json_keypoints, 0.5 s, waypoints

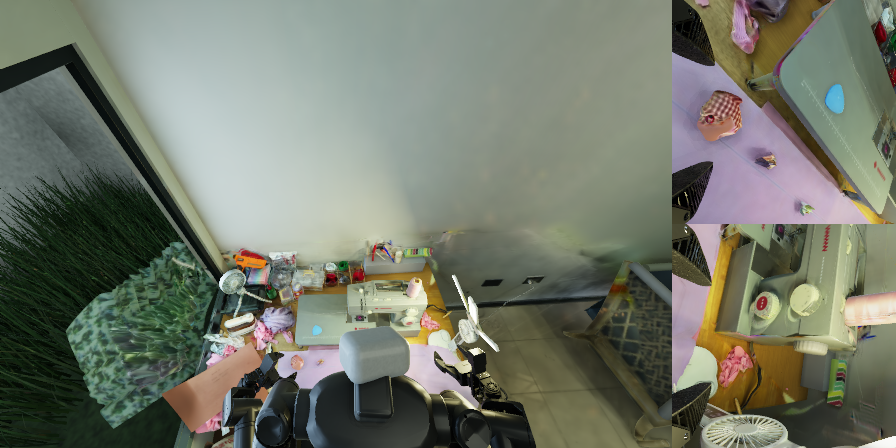R 269 -341 239, 78 21 -59, 27 -96 2, 92. L 234 308 65, 52 -51 -68, -70 -71 0, 92. Camera -86 61 1338, 68 4 -73, 4 -100 -2
{"right": {"points": [175.2, -365.3, 309.3, 253.7, -286.5, 237.1, 284.2, -394.7, 239.9]}, "left": {"points": [171.3, 368.9, 146.7, 194.2, 267.7, 64.3, 273.3, 347.5, 64.9]}}

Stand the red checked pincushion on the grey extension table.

{"left": {"points": [183.2, 352.7, 102.2, 209.0, 254.5, 19.6, 282.4, 328.7, 20.3]}}
